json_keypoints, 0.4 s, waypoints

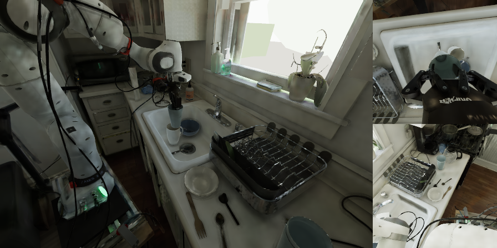R 487 -3 156, 1 -1 -100, 37 93 -1, 55. Camera -3 -599 553, 58 60 -54, 72 -70 0
{"arm": {"points": [485.6, -1.7, 276.1, 472.6, -38.0, 156.4, 500.4, 31.7, 155.8]}}

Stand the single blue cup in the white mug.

{"arm": {"points": [522.4, 62.4, 252.6, 505.1, 12.5, 132.9, 539.3, 111.0, 132.3]}}
